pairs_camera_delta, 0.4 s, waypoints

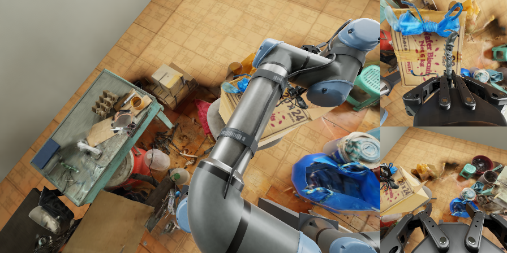R 673 38 456, 22 -22 95, 97 19 -18, 87. L 409 -122 674, 11 25 96, 90 -43 1, 17. Camera 1047, -11 -25 -96

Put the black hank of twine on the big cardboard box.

R: grip=+1 | L: position x=+20 y=+22 z=-10 rotation rx=+0.2 ry=+0.3 rz=+0.7 grip=-17
